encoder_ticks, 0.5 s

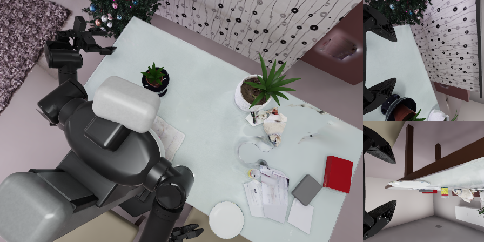R joints 62 -11 2 -65 38 -5 -79, -123 -469 12, 74 -65 -17, 13 -11 99, 92. L joints 12 16 45 -133 -18 55 -80, 379 444 233, 75 -30 -59, -38 -92 -2, 92. Camera 52 -214 1199, 18 13 -97, 58 -82 0
2758,1924,2072,1313,2486,1996,1144,92,2183,2231,2556,537,1841,2679,1137,92

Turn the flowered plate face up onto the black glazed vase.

2757,1913,2059,1288,2479,2005,1177,35,2183,2231,2556,537,1841,2679,1137,92
